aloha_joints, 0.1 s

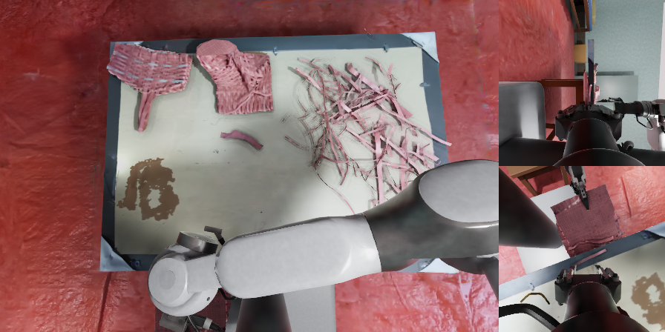R joints -9 84 -76 99 -28 -29 -73, 160 121 13, -11 4 -99, 33 94 0, 45. L joints 112 -83 -12 -52 -106 -9 85, 1 192 -23, 99 1 -12, 12 0 99, 4. Camera 300 1 698, 12 4 -99, 0 -100 -5
[1.955, -1.455, -0.209, -0.899, -1.857, -0.156, 1.489, 0.05, -0.152, 1.475, -1.334, 1.720, -0.487, -0.514, -1.282, 0.51]

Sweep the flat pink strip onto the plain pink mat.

[1.955, -1.455, -0.209, -0.899, -1.857, -0.156, 1.489, 0.00, -0.213, 1.468, -1.310, 1.732, -0.468, -0.588, -1.260, 0.51]
